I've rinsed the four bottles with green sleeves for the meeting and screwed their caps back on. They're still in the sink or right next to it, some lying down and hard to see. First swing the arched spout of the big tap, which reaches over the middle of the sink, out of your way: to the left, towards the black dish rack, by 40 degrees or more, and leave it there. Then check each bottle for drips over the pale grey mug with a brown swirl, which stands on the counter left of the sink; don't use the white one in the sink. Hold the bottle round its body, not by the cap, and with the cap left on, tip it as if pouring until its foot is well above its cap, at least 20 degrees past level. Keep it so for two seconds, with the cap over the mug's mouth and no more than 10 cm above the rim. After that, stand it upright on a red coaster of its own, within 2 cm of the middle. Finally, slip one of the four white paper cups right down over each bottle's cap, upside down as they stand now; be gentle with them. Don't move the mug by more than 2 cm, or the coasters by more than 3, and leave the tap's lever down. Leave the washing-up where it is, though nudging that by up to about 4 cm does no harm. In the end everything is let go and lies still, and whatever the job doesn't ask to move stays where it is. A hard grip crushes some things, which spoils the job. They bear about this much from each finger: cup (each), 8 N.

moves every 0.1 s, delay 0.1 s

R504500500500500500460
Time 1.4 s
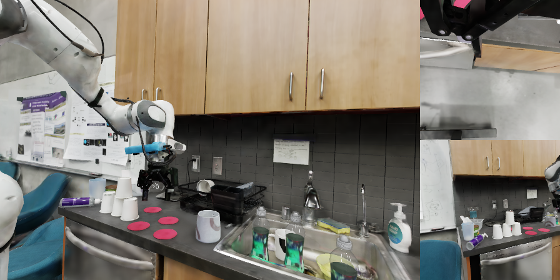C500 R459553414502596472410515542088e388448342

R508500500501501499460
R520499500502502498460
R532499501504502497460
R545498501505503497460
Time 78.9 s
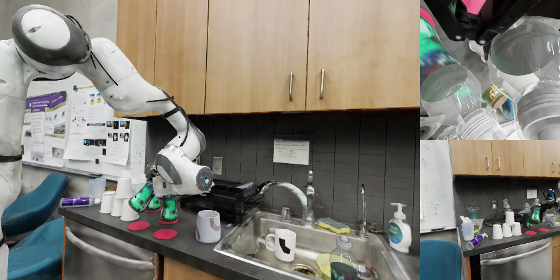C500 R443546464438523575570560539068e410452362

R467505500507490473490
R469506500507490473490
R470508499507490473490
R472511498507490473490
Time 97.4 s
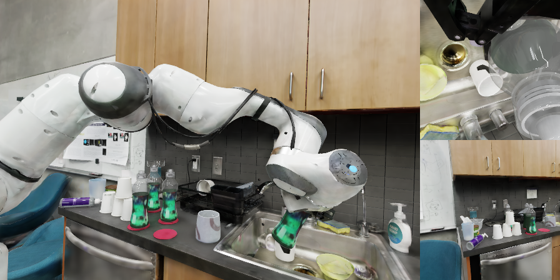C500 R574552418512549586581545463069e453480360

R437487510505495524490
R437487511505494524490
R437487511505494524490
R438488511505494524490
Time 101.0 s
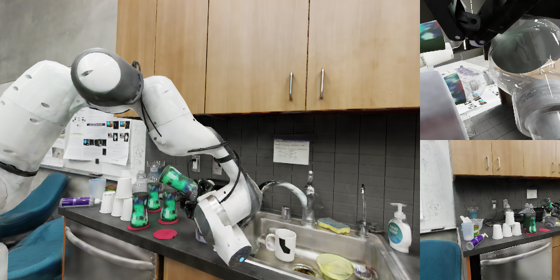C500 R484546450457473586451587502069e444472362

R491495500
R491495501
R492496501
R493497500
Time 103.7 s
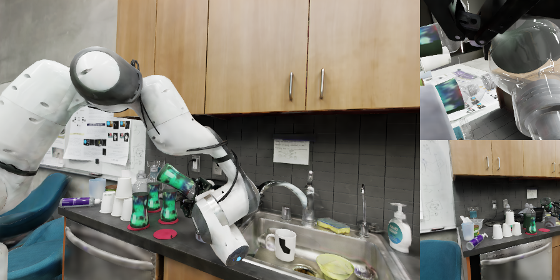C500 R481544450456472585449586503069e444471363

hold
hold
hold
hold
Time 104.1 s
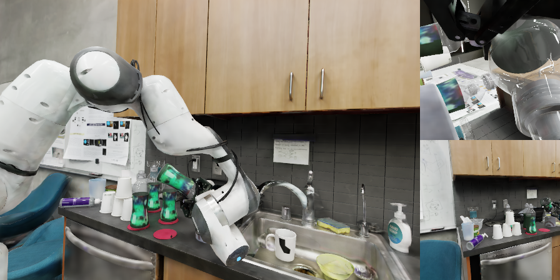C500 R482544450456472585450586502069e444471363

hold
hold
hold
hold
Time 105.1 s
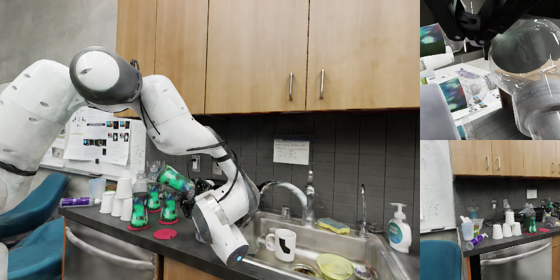C500 R481545450455474585453588502069e443471362

R490497499503499472490
R488497500504498470490
R487498501504498470490
R486499503505497470490
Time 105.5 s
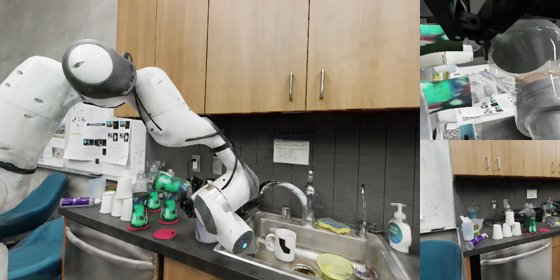C500 R479545449448484584476597505069e440468362

R486500503505497470490
R485501503506497470490
R485501502506497470490
R484501502507496471490
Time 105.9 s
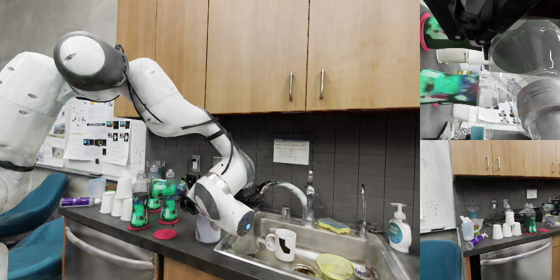C500 R475545450443496582505599509069e436464362

R483502501507496471490
R483503501507496471490
R482503501507496471490
R482503501507496472490
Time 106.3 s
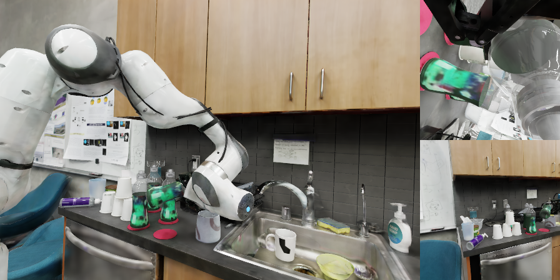C500 R472546450440508580533593515069e431461362

R481502501507495472490
R481502501507495472490
R481502501507494472490
R481501501507494472490
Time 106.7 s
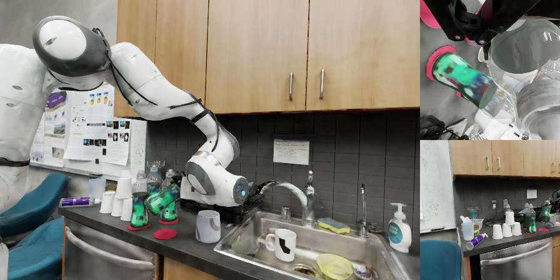C500 R469547451440520578556580523069e425458362

R481501501507493472490
R481500501507493472490
R481499501507493473490
R481499500507493473490
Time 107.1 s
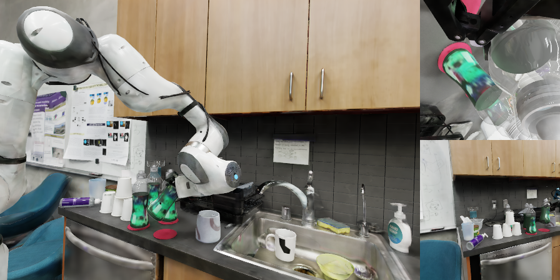C500 R466548452443532576574560531069e418454360

R481500500507492473490
R482502500507492473490
R482503500507492473490
R483506500507492473490
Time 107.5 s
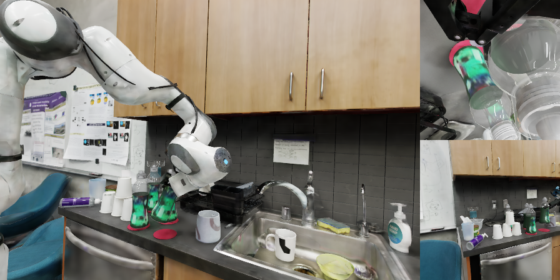C500 R463548453448543574585536539069e410452359

R484509499506492473490
R485514499506492476490
R487517498505493479490
R489518499504495486490
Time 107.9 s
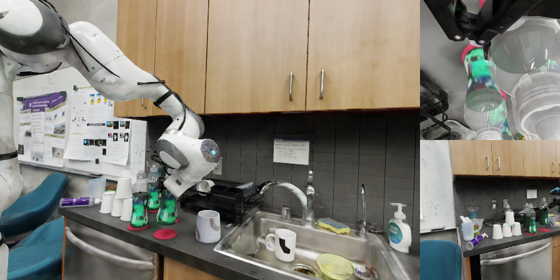C500 R461551453455552573588510547069e404450357

R492518500503497493490
R493512501503498497490
R495510503
R496510505
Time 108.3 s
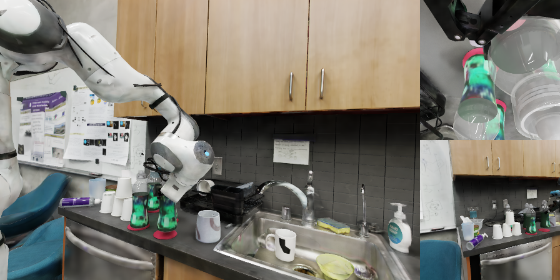C500 R460556451457555572587502550069e403450357

R497511506
R497511506
R497511506
R496512507
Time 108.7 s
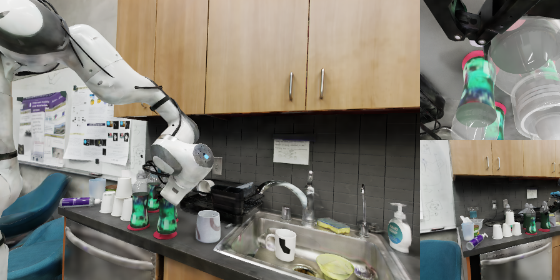C500 R460558451458555572587501550069e404450357

R496510507
R496508507
R496505507
R497503507
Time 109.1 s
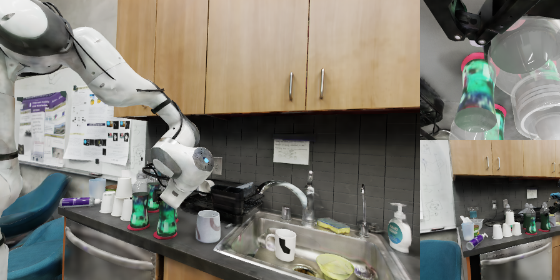C500 R460560451457555572587501550069e405450358

R497502507
R497503506
R498503503
R500502501
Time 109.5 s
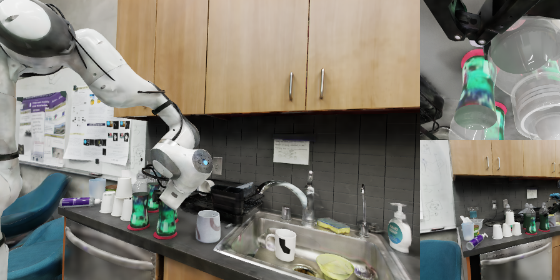C500 R459561452457554573586501550069e406450358

hold
hold
R500501499500500500520
R500501499500500500520
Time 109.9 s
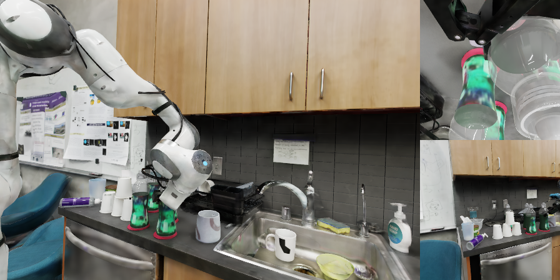C500 R459561453457553573587501550069e406451359

R500501499500500500520
R500500499500500500513
R501498500500501500505
R501497500
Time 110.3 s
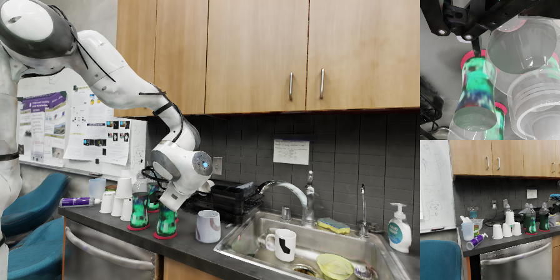C500 R459562452457553573586501550088e406451359

R502495497
R503493495
R508487486
R511480478
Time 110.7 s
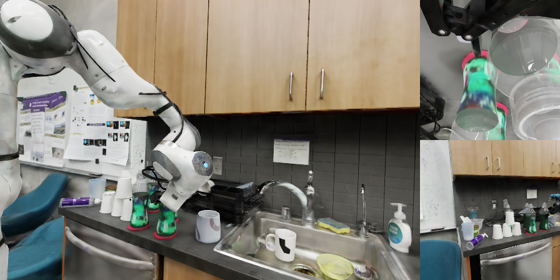C500 R460561452458553573587501549088e406451358

R515474470
R515468464
R511460471498497500494
R507455479496496498494
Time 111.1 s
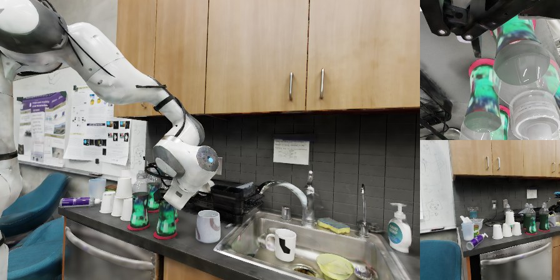C500 R465557445460554574587498549087e404450356

R497451495494495497500
R489450507493495497500
R481453515493495497500
R476458519493495497500
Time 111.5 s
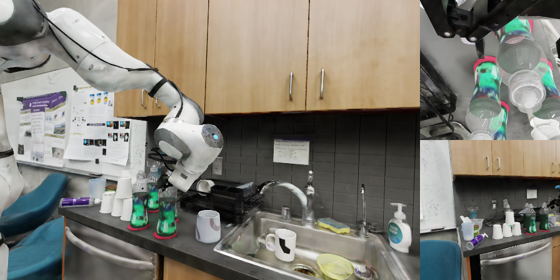C500 R467544444460557572586495551082e398449352

R472464520493495498500
R470468520492496498500
R468474519492496498500
R465479518492496498500
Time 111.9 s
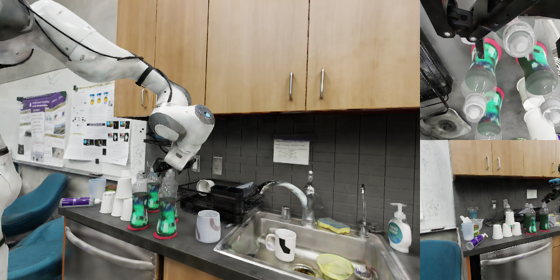C500 R459533452458561567583495556082e391448350

R463486517492497498500
R462491517492498498500
R461496516492498498500
R459501515492498498500
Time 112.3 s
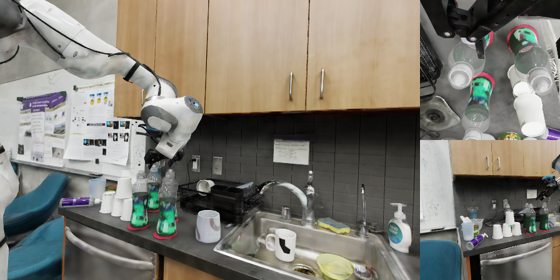C500 R448528460456564563580496560082e386448349

R459506513492499498500
R459509513492499498500
R460511514492499497500
R461511516493500497500
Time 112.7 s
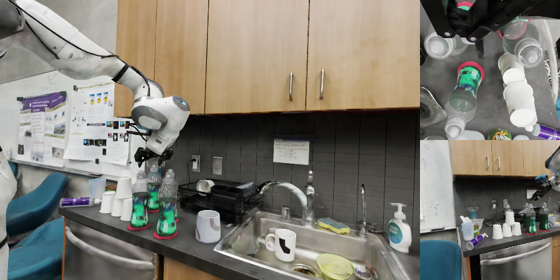C500 R435529466455568558578498563082e383448348

R463512518494500497500
R465513520494500497500
R466514522495500498500
R468516525495500498500
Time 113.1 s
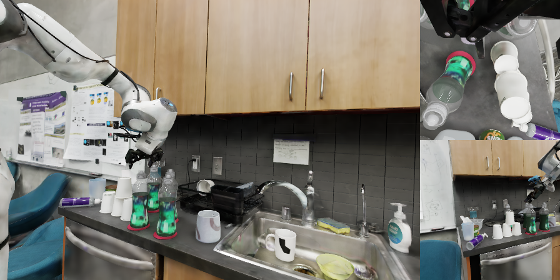C500 R423532473455571554576498565082e382448349

R471518526496501499500
R476518524496501499500
R481515522497501500500
R489509516
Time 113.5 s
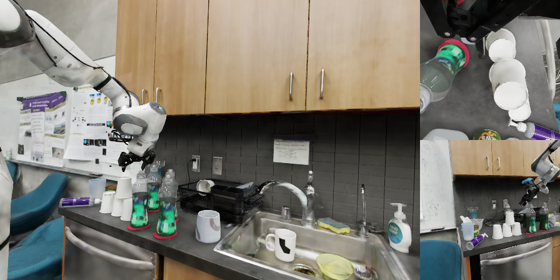C500 R414537479457574551575498566082e382448351

R491506515
R492505514
R492505514
R491505513
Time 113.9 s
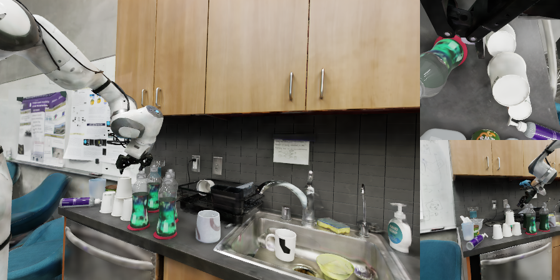C500 R411540482457575551575498566082e383448353

R492504512498501501500
R493503512
R493503512
R494503511
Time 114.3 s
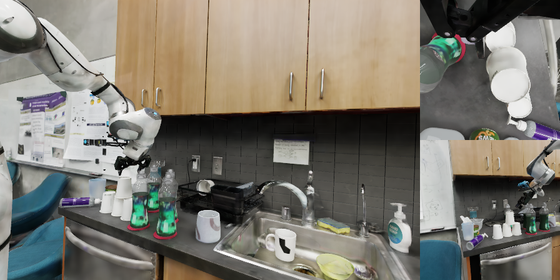C500 R409542484457575550575499566082e384448355

R495502510
R497501508
R499499507
R499498506
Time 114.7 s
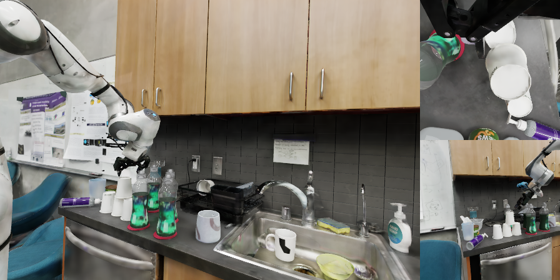C500 R407543485457575550575499567082e385449356

R499498506
R499498506
R500499505
R501500503
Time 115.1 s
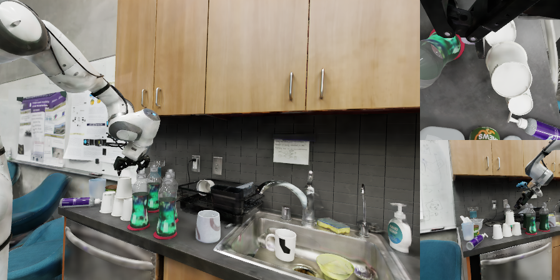C500 R407542486457575550575499566082e385449356

R502501501
R502501499
R502501499
R502500498
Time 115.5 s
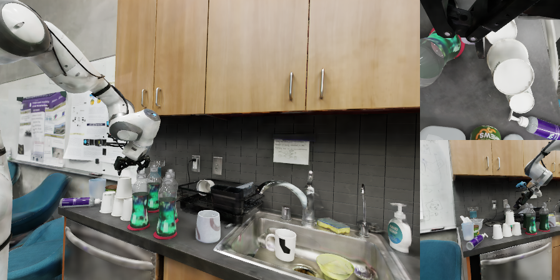C500 R407542487457575550576500565082e386449357

hold
hold
hold
hold
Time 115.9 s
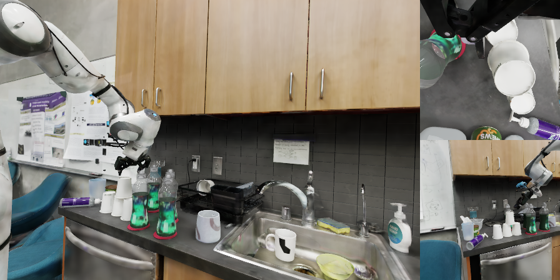C500 R408542487457575550576500565082e386449357

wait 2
R498502501
R496504502
R492512507
R488520513
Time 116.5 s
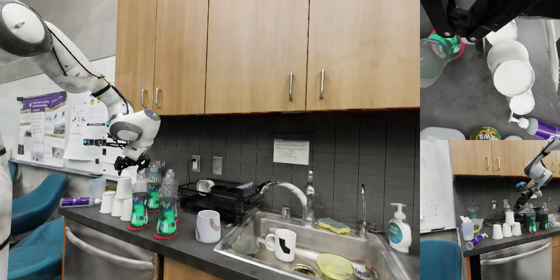C500 R407543487457575549575500566082e386449357

R485528518
R482532522
R482530524
R483527524
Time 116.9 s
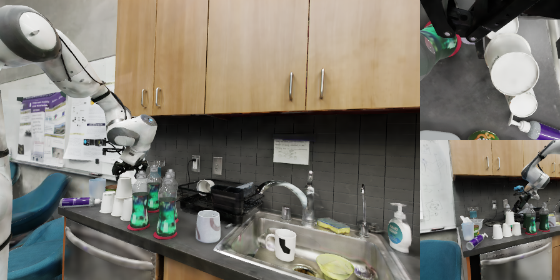C500 R403550490458577548575500566082e388449361

R487521521
R490517518
R492513515
R493511512
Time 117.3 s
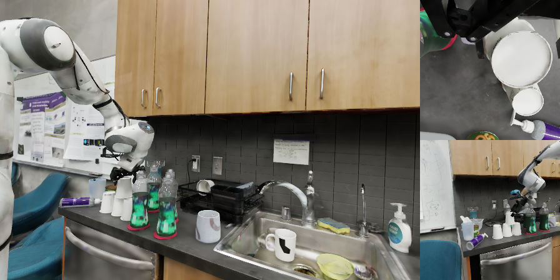C500 R399556495457577548575501566082e393450366

R495507510502500500480
R496505507502500500480
R497503506502500500483
R498503504502500500493
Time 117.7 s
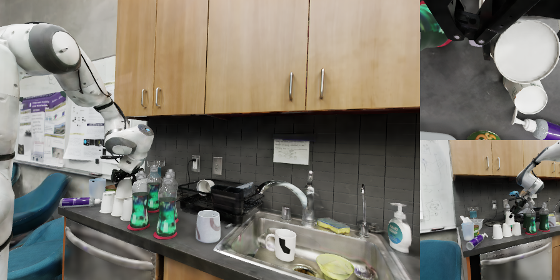C500 R398558497457576548576501565066e394451369

R498503504
R497503504
R499499503
R502495502
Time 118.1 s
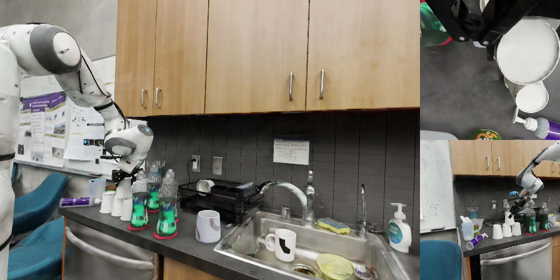C500 R398558497457576549576501565063e394451369

R506483503
R509471505
R511455506
R511442505
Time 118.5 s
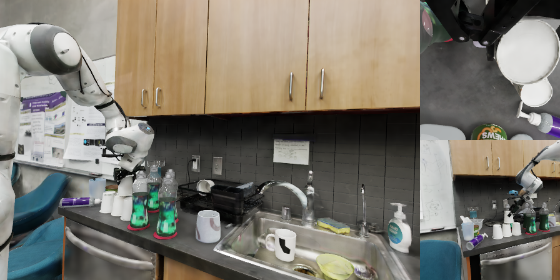C500 R400554500458575551576499565063e394451369

R508453500
R505469495
R502487491
R501497489497499500500
